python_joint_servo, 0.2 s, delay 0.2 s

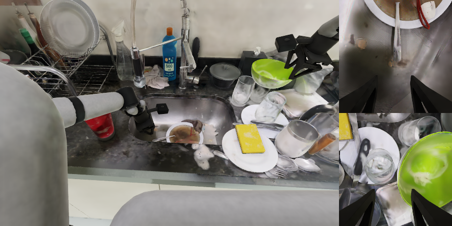R joints -65 73 -53 -98 6 15 -69, 539 -331 228, 23 13 -96, 97 -6 22, 45. L joints -47 39 -65 -84 15 38 -39, 519 152 -49, 10 -24 -97, -95 -31 -2, 41. Torso joints 699. Base. Camera 62 60 529, 69 1 -72, 0 -100 -1
right.servo_j([-1.134, 1.266, -0.933, -1.718, 0.110, 0.270, -1.197])
right.gripper.move(0.045)
left.servo_j([-0.813, 0.676, -1.135, -1.468, 0.255, 0.668, -0.689])
left.gripper.move(0.041)
torso.move(0.699)
base.move(0.000, 0.000, 0.000)

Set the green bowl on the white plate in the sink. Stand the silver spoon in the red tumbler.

right.servo_j([-1.127, 1.257, -0.924, -1.693, 0.101, 0.257, -1.206])
left.servo_j([-0.800, 0.659, -1.132, -1.443, 0.244, 0.659, -0.690])
left.gripper.move(0.040)
